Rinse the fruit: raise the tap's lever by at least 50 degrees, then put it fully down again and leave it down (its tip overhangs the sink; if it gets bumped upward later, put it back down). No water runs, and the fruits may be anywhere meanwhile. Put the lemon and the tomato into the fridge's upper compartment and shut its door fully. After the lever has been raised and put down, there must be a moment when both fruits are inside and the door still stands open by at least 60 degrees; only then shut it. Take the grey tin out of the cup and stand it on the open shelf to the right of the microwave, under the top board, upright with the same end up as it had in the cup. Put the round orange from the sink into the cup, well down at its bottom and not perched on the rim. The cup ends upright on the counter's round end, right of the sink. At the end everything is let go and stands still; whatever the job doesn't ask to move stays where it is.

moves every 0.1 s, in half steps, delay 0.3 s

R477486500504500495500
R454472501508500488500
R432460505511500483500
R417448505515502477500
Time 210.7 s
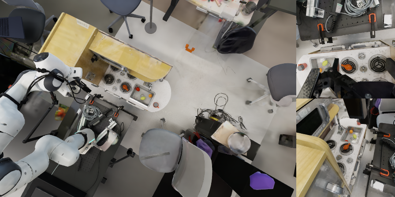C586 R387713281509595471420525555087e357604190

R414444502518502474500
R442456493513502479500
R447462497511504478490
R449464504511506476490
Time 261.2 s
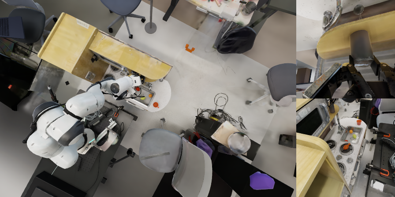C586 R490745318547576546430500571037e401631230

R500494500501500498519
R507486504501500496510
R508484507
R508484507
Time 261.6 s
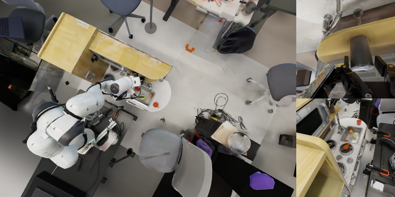C586 R488747317546577545430500571063e401631230

R508486507
R508490502
R506496502
R504500499
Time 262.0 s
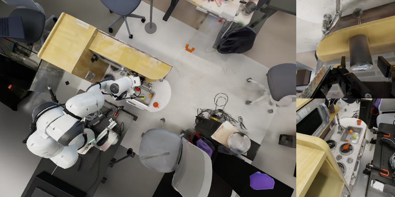C586 R488745318546576545430500571064e401631230

hold
R484494483
R467486465
R448482443499504502500
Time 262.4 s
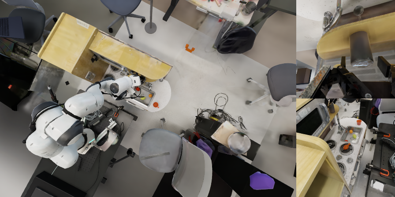C586 R489745318547576545430501571064e400631230

R433476424499506504500
R439476432499508504500
R449482425496518507500
R461488420491526508500
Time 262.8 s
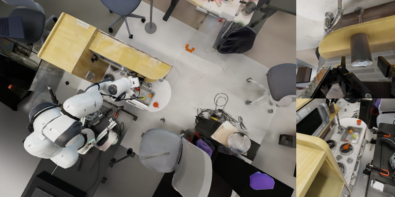C586 R486743314548575545430501572064e397628229

R468500411490536512500
R469510407487542515500
R475522407490544518500
R482532411492546521500
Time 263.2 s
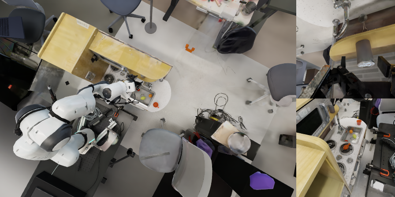C586 R482741303552577538440501580064e388623229

R493550419495546524500
R506562425498546527500
R519578437500544529500
R526588447503544532500
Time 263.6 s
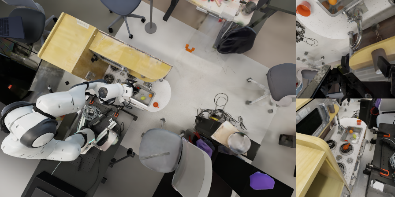C586 R479743290551583523460500592064e378622232

R536596463504540535485
R540602476508538536485
R534582491507526527489
R532584497509524526500
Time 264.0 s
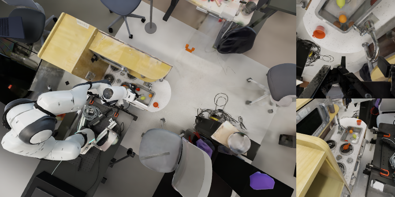C586 R481753280542590513481495598060e378625235

R529592502512526529500
R524586505513524527500
R529594502515526525500
R531598501518526524500
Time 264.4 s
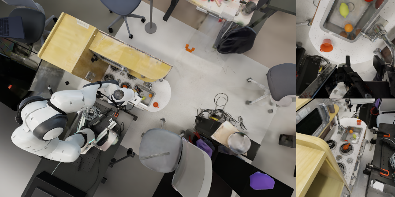C586 R486763276532594511496490599049e387630238

R529598502518526522500
R531604501521524521500
R533606501523522519500e605568475
R530604503524522518500e606568467
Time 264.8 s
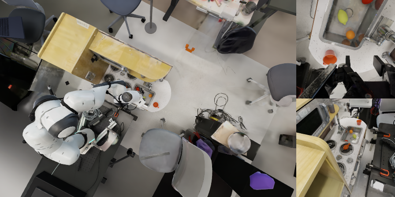C586 R490775274524596513512484598049e397636238

R535604500530522513500
R538604499531524509500
R535598500531522507500
R532592503528520504500
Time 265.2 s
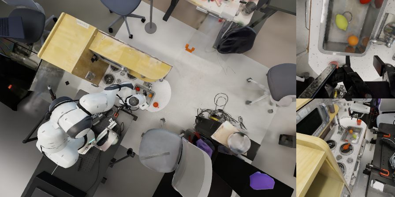C586 R493788272518596520526476594049e410644234

R531580507527518502500
R526570512523514500500
R523558513521512500500
R518548516515510500500
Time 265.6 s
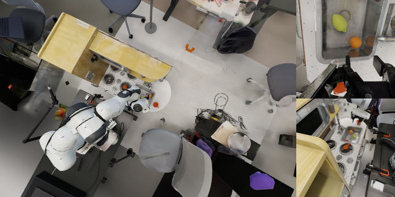C586 R497800270518594530536465587049e423653227

R516540517513506500500
R511532518509504498500
R509530517506504500500
R508528515506504500500
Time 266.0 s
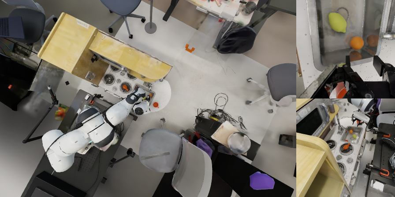C586 R500807270519592536540460583049e429661221

R508528515506504500500
R506526514506504500500
R505520510506504500500
R504516507506504500500
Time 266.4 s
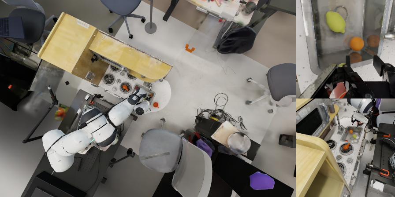C586 R501810272519591537540459582049e431664220

R503510505506504500500
R503508505506504502500
R501508504e506510493
R501508504
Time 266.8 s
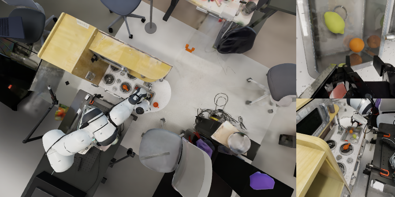C586 R501812272520591537540458581049e431666221

R499508504
R499506504
hold
hold
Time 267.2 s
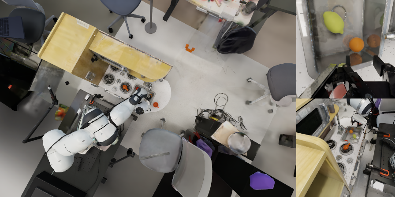C586 R501812273520590538542457580049e432667220

hold
R499498504
R497498503
hold
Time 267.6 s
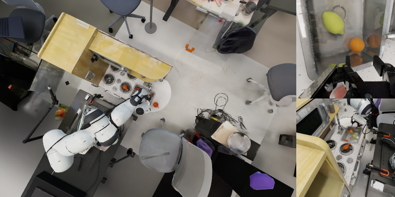C586 R501813273520590539542457580049e433668219

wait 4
R504516507
R508536515498498499500
R514558525
R517574528
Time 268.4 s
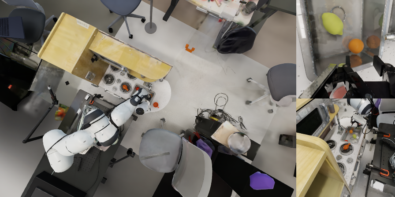C586 R501813273520590539542456579049e432669220

R518570524
R520566523
R522556519
R521540514
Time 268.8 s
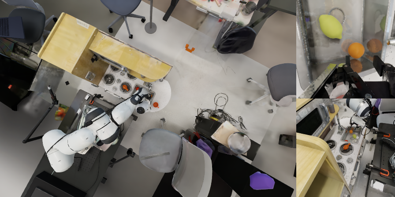C586 R502820277519590540541456580049e432675222

R519536512
R518532510
R516530509
R513524506
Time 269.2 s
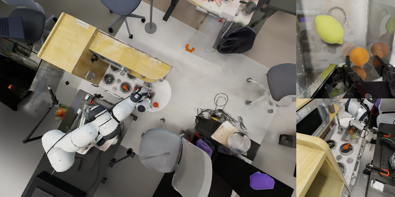C586 R503826279519590540541456580049e431682225

R511524505
R511524505
R510526507
R510526507
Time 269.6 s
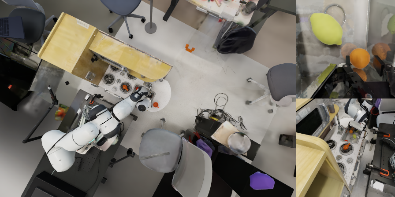C586 R504829280519590540541456580049e431685226

R509522505
R508516502
R506512500
R504508499
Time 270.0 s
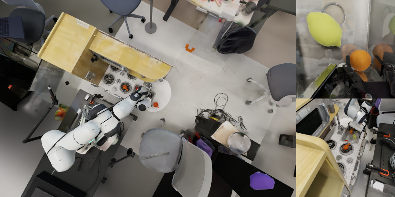C586 R505831281519590540541456580049e430688227

R505508497
R505508497
R502508499496502501460
R500506500496502501460
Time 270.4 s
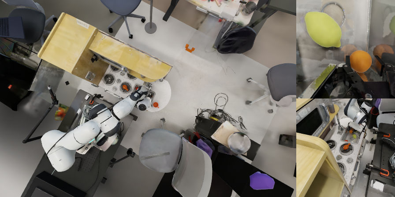C586 R505831282520590540541456580049e430689228

R499504502498502501460
R498504499500500500461
R499504498500500500461
R499504496500500500461
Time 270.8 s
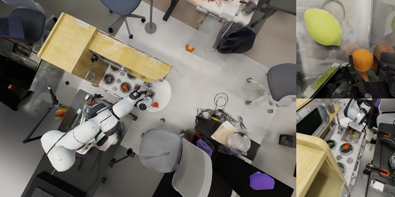C586 R506832282520590538541457580038e429690229

R499504496
R499504496
R499502496
R499502496
R499502496
R499502496
R499502496
R499502498
R499502498
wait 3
R493480488499500502490
R488456478497500503490
R478416462494500505490
R469378449492500506490
R472342440488498505490
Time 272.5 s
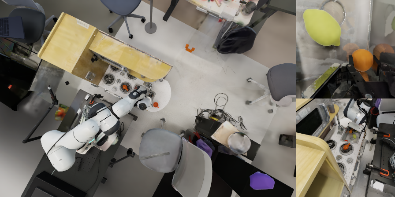C586 R506832281520591538542458580038e429687229

R474362455490498505490
R471356450488500507490
R489360438481502509490
R507356427472502510490
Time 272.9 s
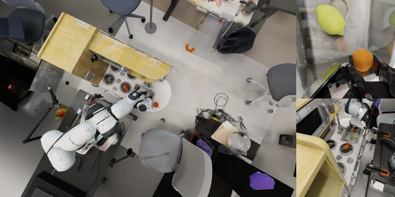C586 R506820275519592534542461582038e428676228

R525376428472504510490
R534402435475506507490
R535432446479506506490
R519458464486506504490
